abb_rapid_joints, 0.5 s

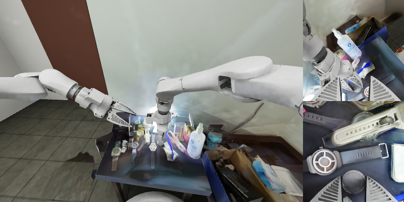R joints 45 -12 -116 -77 69 -63 29, 509 -34 15, 0 1 -100, 97 -24 0, 41. L joints -74 76 144 -100 -42 -37 -54, 438 122 262, 0 -82 -57, -82 33 -47, 50. Base. Camera 42 26 618, 84 0 -54, 0 -100 0
T_ROB_R: MoveAbsJ [44.5,-11.6,-116.1,-76.7,68.8,-62.6,29.1], vmax, fine, tool0;
T_ROB_R: g_MoveTo 40.8;
T_ROB_L: MoveAbsJ [-74.3,76.2,144.0,-100.0,-41.7,-37.1,-54.4], vmax, fine, tool0;
T_ROB_L: g_MoveTo 50.3;
Set_base [0.0,0.0,0.0];

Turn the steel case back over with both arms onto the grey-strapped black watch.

T_ROB_R: MoveAbsJ [44.9,-11.9,-116.2,-77.3,68.9,-62.7,28.9], vmax, fine, tool0;
T_ROB_R: g_MoveTo 33.0;
T_ROB_L: g_MoveTo 51.8;
